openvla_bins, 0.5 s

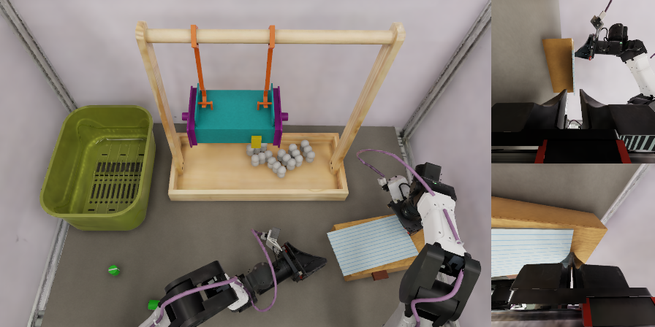R 476 195 1013, 14 41 90, 91 -42 4, 0. L 209 275 979, 86 -43 26, 1 -50 -87, 28. Camera 1050, 1 -50 -86

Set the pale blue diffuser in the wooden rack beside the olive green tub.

136 113 101 148 137 128 0 128 128 128 128 128 128 81
